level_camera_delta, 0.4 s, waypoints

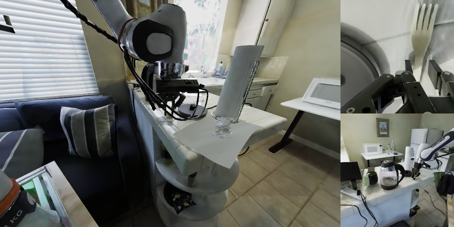R -1 207 451, -2 98 20, -99 1 -17, 28. Camera 227, 1 43 90, 100 -3 0

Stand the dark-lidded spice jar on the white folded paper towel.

R450450480490481485501
